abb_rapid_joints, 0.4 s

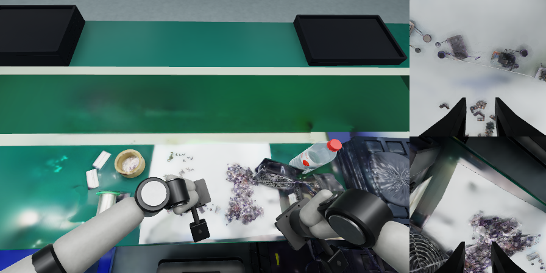R joints -72 53 -80 -96 -94 -66 -6, 378 -222 122, 0 0 -100, -55 83 0, 22. L joints -59 24 -73 -79 -34 -23 -67, 450 31 56, 1 0 -100, -29 96 0, 24. Camera 377 3 666, 43 -3 -90, -2 -100 2
T_ROB_R: MoveAbsJ [-71.8,52.6,-79.7,-95.9,-94.1,-66.0,-5.5], vmax, fine, tool0;
T_ROB_R: g_MoveTo 21.9;
T_ROB_L: MoveAbsJ [-59.4,24.0,-73.3,-79.0,-34.0,-22.8,-66.8], vmax, fine, tool0;
T_ROB_L: g_MoveTo 24.0;

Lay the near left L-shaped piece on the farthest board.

T_ROB_R: g_MoveTo 22.9;
T_ROB_L: MoveAbsJ [-57.3,17.1,-69.2,-73.0,-29.7,-6.3,-71.8], vmax, fine, tool0;
T_ROB_L: g_MoveTo 24.4;
